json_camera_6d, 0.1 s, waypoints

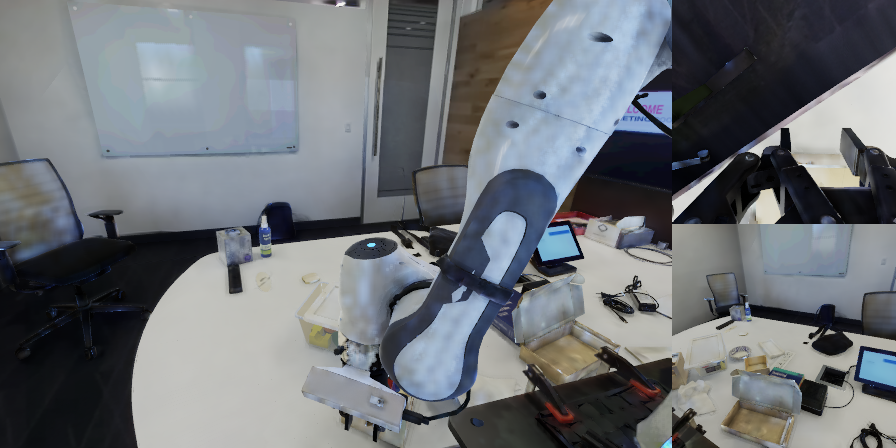R 45 349 562, -1 93 36, -92 -15 37, 46. Camera 679, 2 -93 -36
{"arm": {"position": [0.045, 0.349, 0.562], "rotation": [-0.397, 0.331, -0.856, -0.918, -0.149, 0.368], "gripper": 0.046}}

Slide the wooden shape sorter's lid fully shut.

{"arm": {"position": [0.040, 0.367, 0.584], "rotation": [-0.410, 0.316, -0.856, -0.912, -0.161, 0.378], "gripper": 0.046}}
